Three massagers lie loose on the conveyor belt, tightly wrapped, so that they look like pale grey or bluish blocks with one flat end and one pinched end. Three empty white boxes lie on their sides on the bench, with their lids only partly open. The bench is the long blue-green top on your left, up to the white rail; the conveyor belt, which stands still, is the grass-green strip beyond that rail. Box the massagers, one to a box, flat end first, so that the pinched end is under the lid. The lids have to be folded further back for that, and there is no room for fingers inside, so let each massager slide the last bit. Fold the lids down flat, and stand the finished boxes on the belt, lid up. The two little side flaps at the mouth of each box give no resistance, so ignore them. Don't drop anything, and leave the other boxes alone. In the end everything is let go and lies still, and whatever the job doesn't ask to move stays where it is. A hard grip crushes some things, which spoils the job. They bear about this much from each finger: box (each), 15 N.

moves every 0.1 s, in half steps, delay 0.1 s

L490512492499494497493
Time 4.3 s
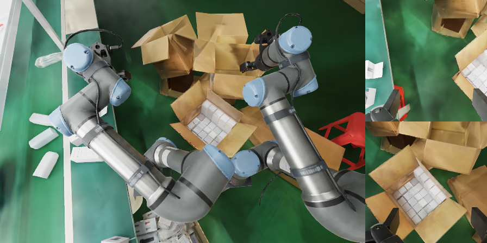C562 R579653400497588548600499510087 L425652386496587549600499510088

L483524483495488496493
L459556461491472490493
L443578447488460487500
L425600431487448484500
L424602429485446484500
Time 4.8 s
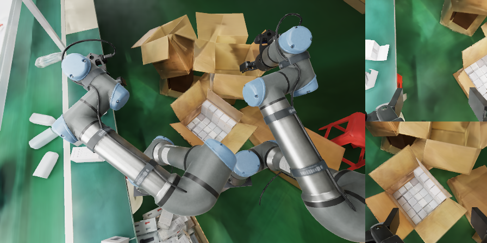C562 R579653400497588548600499510087 L418662379492590543596494529081

L421606427486444486500
L421606427486444486500
L421606427489442489500
L421604425488442491500
L422606428488442493500
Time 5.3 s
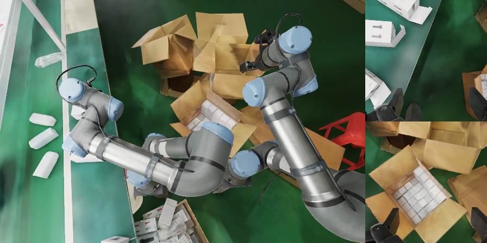C562 R579653400497588548600499510087 L401684364487595530576490564081

L422606428488442493500
L422606428491442495500
L421606425493440497500
L421606425492442499500
L421608427491440501500
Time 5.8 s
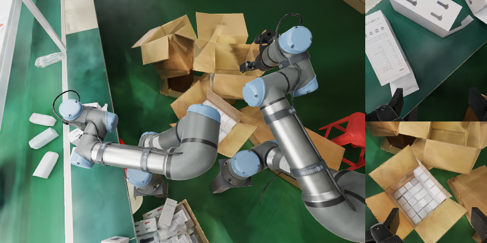C562 R579653400497588548600499510087 L384708347481597515539494592081

L430596435493448502500
L440584443495454502500
L459556461495470502500
L474538473497478501500
L489516489499490502500
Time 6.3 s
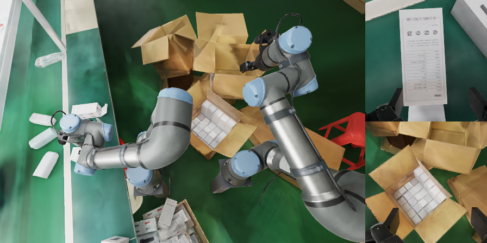C562 R579653400497588548600499510087 L368729333476597500500500600081

L496508494
hold
hold
hold
L501508498500500500506
L501516496500500500506
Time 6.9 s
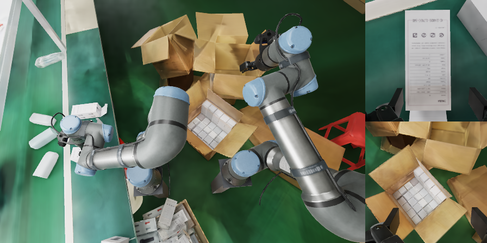C562 R579653400497588548600499510087 L367730332475597499496500600081

L501536492501500498506
L500548489
L497558490
L494556493
L491552496
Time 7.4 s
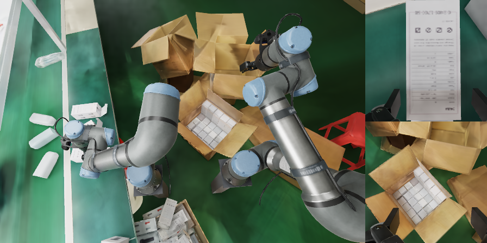C562 R579653400497588548600499510087 L367738330476597500496500600086

L491546496
L494532500
L496522500
L497510501
L500506500
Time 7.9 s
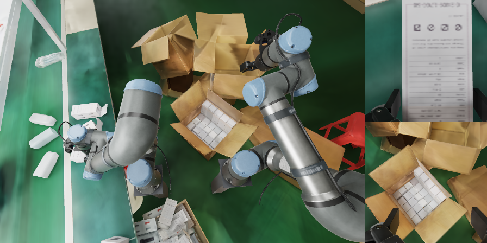C562 R579653400497588548600499510087 L365747330476597500496500600086

hold
hold
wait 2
L500500500500500500488
L500500500500500500488
L500500500500500500488
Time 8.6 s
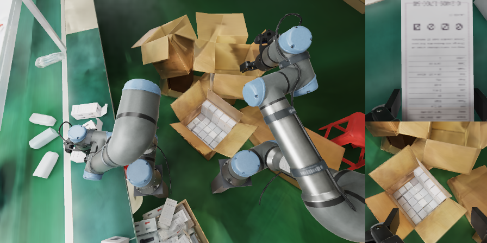C562 R579653400497588548600499510087 L365747330476597500496500600080

hold
hold
hold
L500500500500500500512
L500500500500500500512
L500500500500500500511
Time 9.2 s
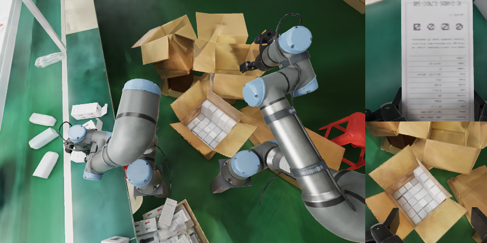C562 R579653400497588548600499510087 L365747330476597500496500600081

hold
hold
hold
L500500500500500500488
L500500500500500500488
L500500500500500500489
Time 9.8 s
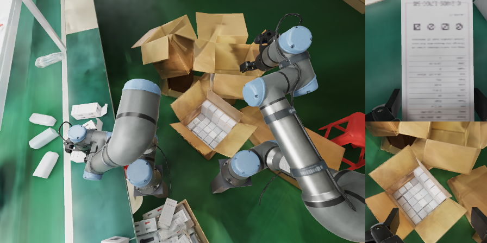C562 R579653400497588548600499510087 L365747330476597500496500600080

hold
hold
hold
L500500500500500500511
L500500500500500500511
L500500500500500500510
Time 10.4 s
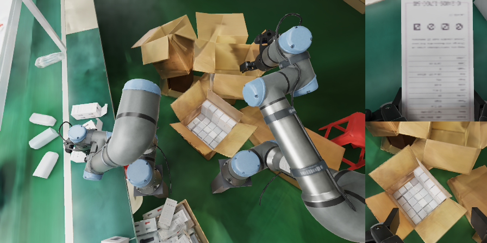C562 R579653400497588548600499510087 L365747330476597500496500600080

hold
hold
hold
L500500500500500500489
L500500500500500500489
L500500500500500500490
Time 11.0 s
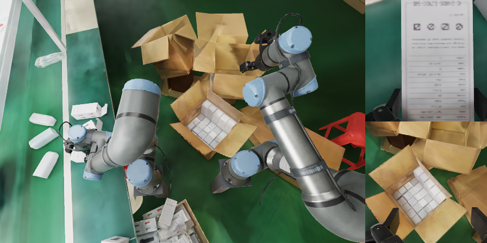C562 R579653400497588548600499510087 L365747330476597500496500600079

hold
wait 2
L498492499499500497500
L498482499500500494500
L479462488511486489500
L460448474521470489500
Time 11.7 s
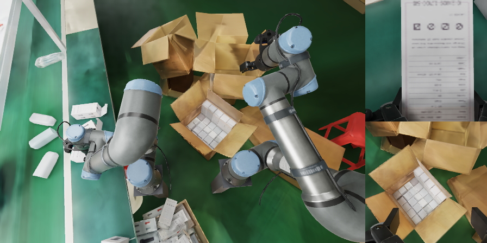C562 R579653400497588548600499510087 L365746330479598500496499600074

L427440451540444491500
L411444436551430496500
L399446421563422496500
L404448419566426495500
L409452412573432489500
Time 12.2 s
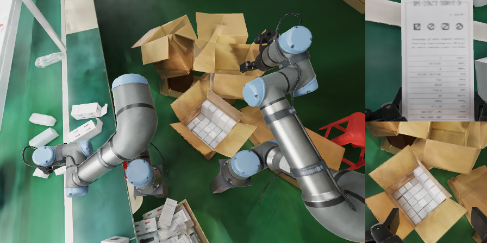C562 R579653400497588548600499510087 L348734317479594526451467581074

L414454412574436485500
L418458407578442480500
L419462408577446478500
L415466402579450472500
L413468401579452466500
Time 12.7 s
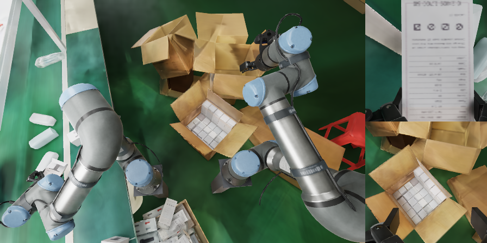C562 R579653400497588548600499510087 L329724297469570565418446520074

L408470399580458458500
L403472399580462453500
L409478408571470452500
L419482420562476455500
L444488445542486467500
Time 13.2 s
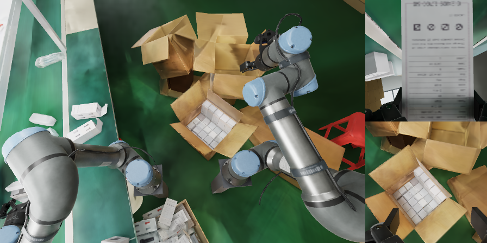C562 R579653400497588548600499510087 L310718277464537586407477470074

L461492462527492478500
L485496484512496492500
L492498493505498498500
hold
hold
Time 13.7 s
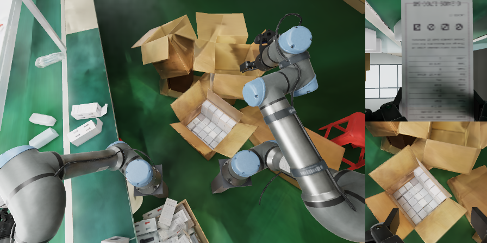C562 R579653400497588548600499510087 L302717269462524590408500461074

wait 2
L498504499
L498510499
L498524499
L500534500
L502542501
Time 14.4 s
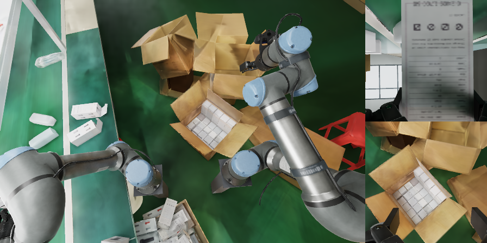C562 R579653400497588548600499510087 L302719269462524589408499461074

L502542501
L502532501
L502524501
L502512501
L502508501
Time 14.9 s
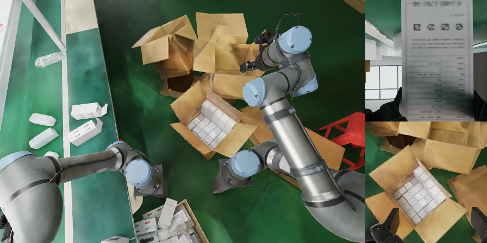C562 R579653400497588548600499510087 L302726269462524590408499461074

hold
hold
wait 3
L500500500501500498514
L500500500500500500514
L500500500500500500513
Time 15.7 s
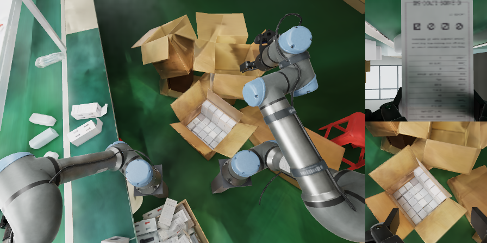C562 R579653400497588548600499510087 L302726269462524590408500461081

hold
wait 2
L504496491
L507492481
L517484460498498499500
L523478445
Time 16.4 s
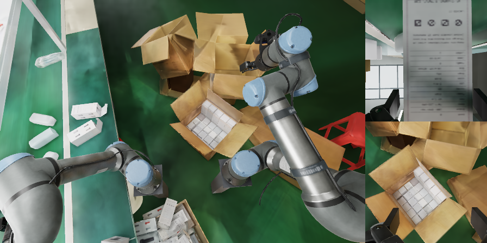C562 R579653400497588548600499510087 L303726267462524590408500461088

L521466455489484494500
L514458475482474491500
L507452503475458488500
L505452510473454488500
L503450520471450487500
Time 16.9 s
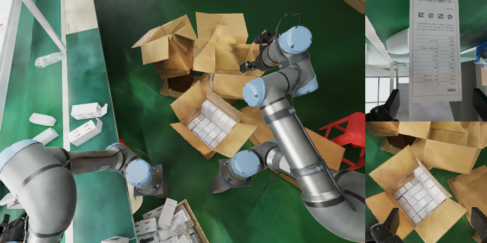C562 R579653400497588548600499510087 L307718260449536578417500445088

L504450518471448487500
L503450520472448489500
L505450521474448490500
L505452521476448491500
L505454521477446493500
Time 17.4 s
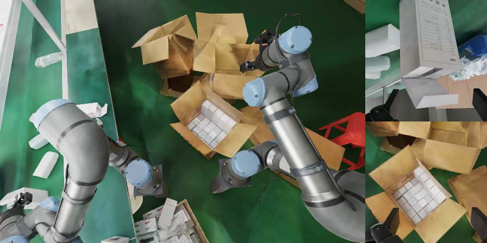C562 R579653400497588548600499510087 L307707264428556541445491417088

L504466523483444500500
L503474525488442504500
L507490528497440514500
L506496530503438520500
L506516534515440534500
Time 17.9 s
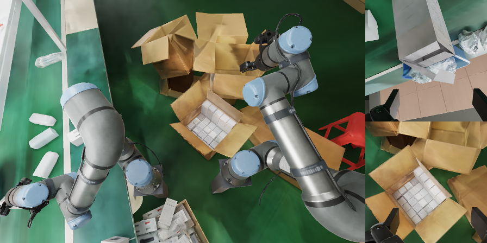C562 R579653400497588548600499510087 L308701270417556499488481403088

L505526538521442540500
L507538539528446551500
L505538538529450554500
L495532526524462545500
L484522515517474534500
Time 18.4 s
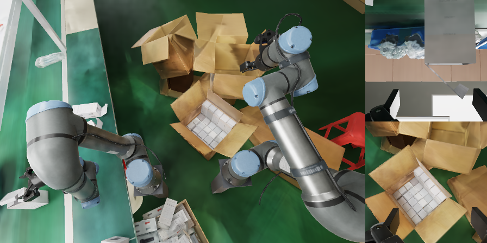C562 R579653400497588548600499510087 L309707278409528468534504406088

L467510496506488517500
L459506489503496508500
L459494489487502495500
L462490499476506489500
L473486520450510479500
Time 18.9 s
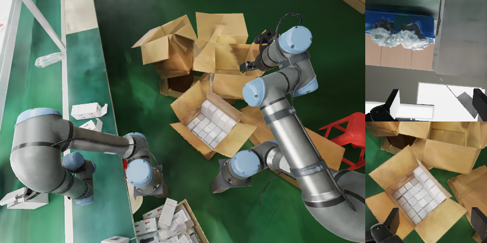C562 R579653400497588548600499510087 L302709277410520462540508409088

L480482537435514473500
L488488543437514474500
L489494534450510479500
L489500528470506489500
L489502528479504492500
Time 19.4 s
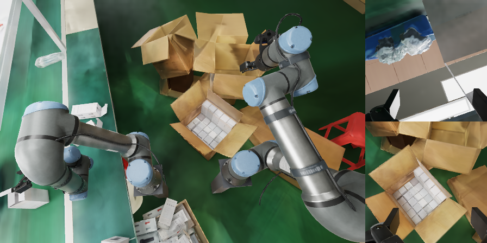C562 R579653400497588548600499510087 L298707283410520462530467411088

L489506528491502496500
L489506528493502497500
L487514529
L486518531
L488520527
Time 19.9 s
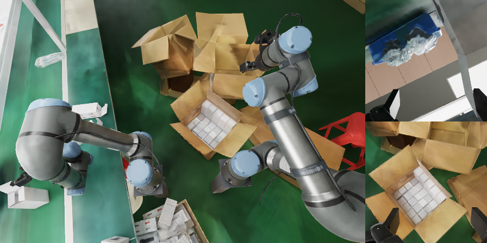C562 R579653400497588548600499510087 L296709290410520462527457414088

L492518521
L496512509
L498504506
L497498501
hold
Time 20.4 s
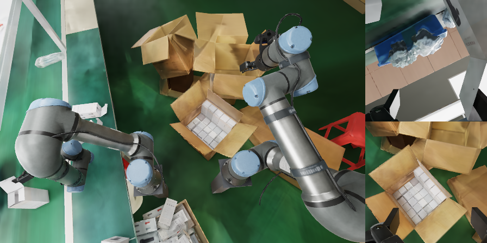C562 R579653400497588548600499510087 L294712294410520462527457414088

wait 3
L513498505
L524498509
L545506528488504487500
L556512545478508474500
L555522564453518448500
L546530571442526433500
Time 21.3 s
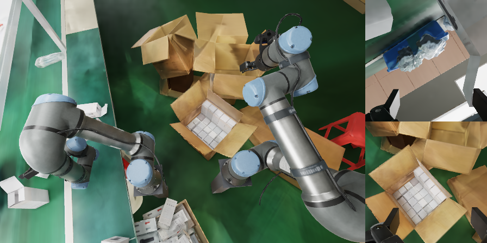C562 R579653400497588548600499510087 L302714299411526463519446418088

L529536575431538423500
L524542573432542421500
L508544569433550421500
L501546566437552423500
L484550560443558423500
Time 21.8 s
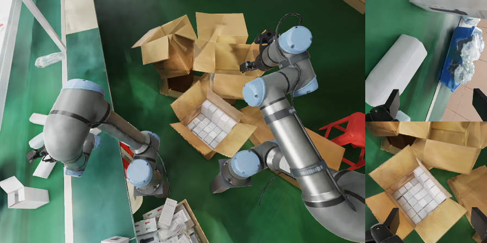C562 R579653400497588548600499510087 L308723316426558467455420460088

L476554559446560422500
L466550549457558428500
L468548546463554435500
L474538529476540455500
L483526522485528471500
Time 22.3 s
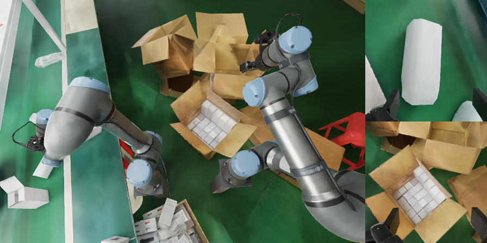C562 R579653400497588548600499510087 L302734327452582468412454516088

L493514508496512488500
L497506503498504495500
hold
hold
hold
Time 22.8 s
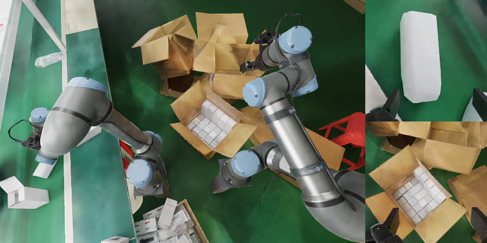C562 R579653400497588548600499510087 L300737329457584468410463525088

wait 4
L500506500503500493490
L500512500506500485490
L500528500511498466491
L502538501516498453500
L500546500516498451500
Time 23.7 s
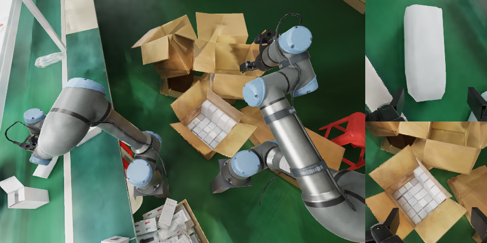C562 R579653400497588548600499510087 L300739329465589471407471524078

L503550499516498457500
L501552498511498472500
L501552498508498479500
L501540498504500491500
L501528498503500493500
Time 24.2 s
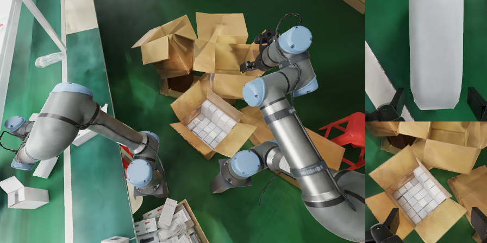C562 R579653400497588548600499510087 L301751329494598481402498520078

L501512498
L503508499
hold
hold
L501500498500500500460
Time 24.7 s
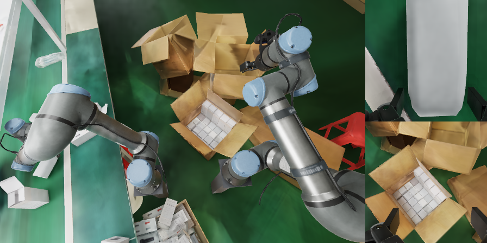C562 R579653400497588548600499510087 L300754329496598482402500520078

L501500498500500500460
L501500498500500500460
L502500501500500500460
L502500501500500500460
L502500501500500500460
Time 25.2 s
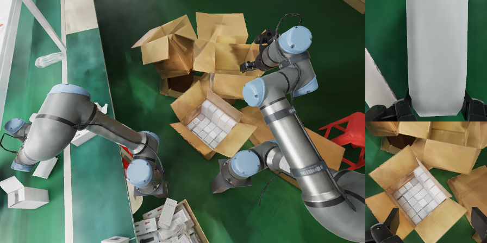C562 R579653400497588548600499510087 L300754329496598482402500520054

L502500501500500500460
L502500501500500500460
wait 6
L503492497
L504484495499498502490
L516464474498478512490
L525446452498458523490
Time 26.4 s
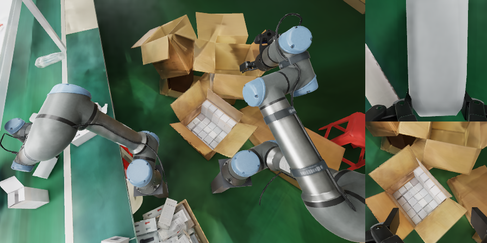C562 R579653400497588548600499510087 L301752329496598482402499519054

L544432418500428539490
L551428399503414548490
L558426385507406554490
L553424383511410555490
L546424383519414558490
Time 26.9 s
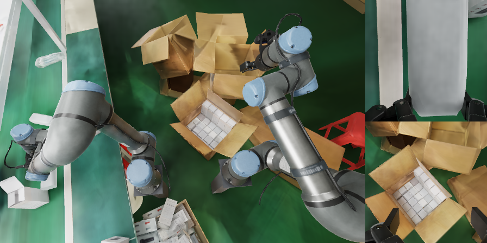C562 R579653400497588548600499510087 L310740312479595477409472469054

L538422382522418562490
L527420382530426563490
L520416379532432561490
L510414378537442561490
L504412377539446562490
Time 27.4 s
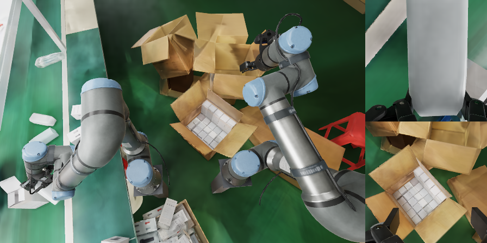C562 R579653400497588548600499510087 L319721282450582473471455416054

L500412376543452561490
L498412375548454561490
L497420388544464553490
L496430402542470548490
L499450435528480532490
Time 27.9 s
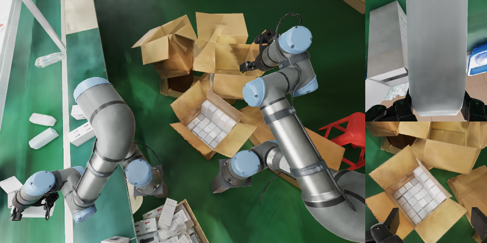C562 R579653400497588548600499510087 L319704257427564475517482403054

L500466455519486522490
L500486483507496509490
L499492491502498505490
hold
hold
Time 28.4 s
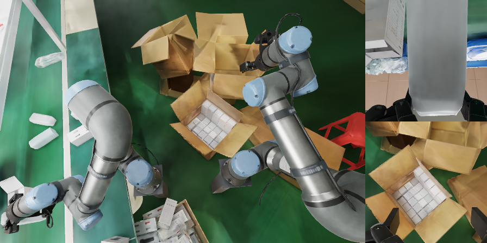C562 R579653400497588548600499510087 L319697248420555477528500404054

hold
hold
L495486502492502503490
L490474505483502506490
L477446517465502514490
L467428526452500518490
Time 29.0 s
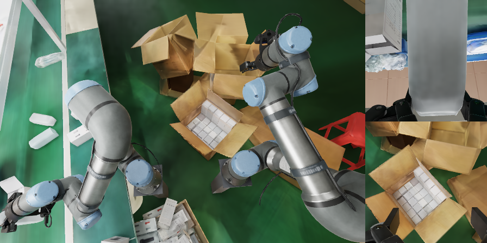C562 R579653400497588548600499510087 L317693248418551473527494404054

L455424541457496524490
L451434546467490526490
L445454556491486531490
L443468560506486534490
L446492559522488532490
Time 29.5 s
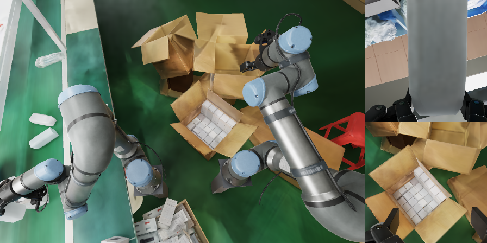C562 R579653400497588548600499510087 L307679258413525458537477410054

L452506554527490530490
L470518536523494517490
L481518523517496513490
L493522506507498505490
L494524504
